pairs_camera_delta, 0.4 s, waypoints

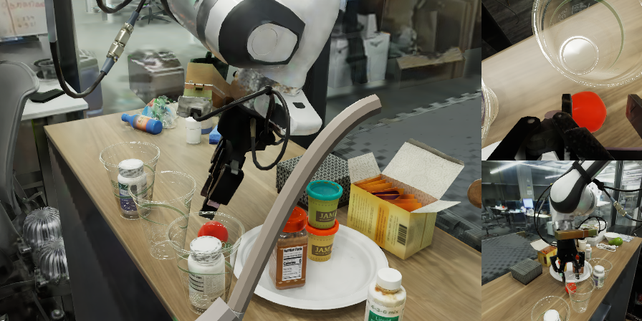R -48 60 805, -42 81 41, -3 -46 89, 47. Camera 472, 0 -91 -42

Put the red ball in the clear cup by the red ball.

position x=+6 y=+3 z=+0 rotation rx=-2.2 ry=+1.6 rz=+0.1 grip=-1
